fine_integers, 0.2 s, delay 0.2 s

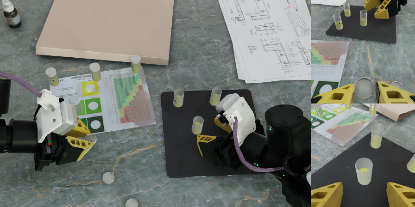R 266 -113 39, 62 64 -46, 72 -69 -1, 47. L 230 125 73, 22 -87 -44, -97 -24 0, 22. Camera -112 2 711, 55 -1 -83, 0 -100 1
26608,-11321,3943,-21879,-9272,-13347,4714,23035,12495,7285,17537,-13687,10940,2159

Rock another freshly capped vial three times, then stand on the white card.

28235,-9632,3081,-21772,-9222,-13545,4724,23033,12496,7281,17563,-13687,10932,0
